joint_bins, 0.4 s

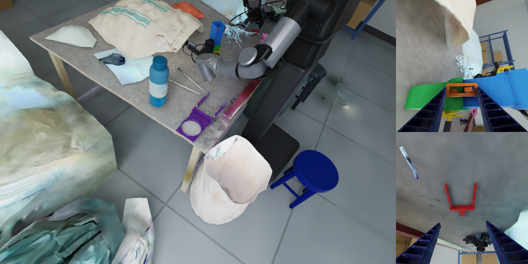R joints -65 -38 73 -55 -51 86 -134, 417 -378 63, -7 -50 -87, 99 -12 -1, 79. L joints -6 47 -19 -71 -28 -51 -44, 396 214 144, 63 -76 -17, -8 -28 96, 53. Camera -246 1158 868, 29 -51 -81, -72 -67 17

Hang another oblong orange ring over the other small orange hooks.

128 128 128 128 128 128 128 198 121 118 127 149 133 112 129 30
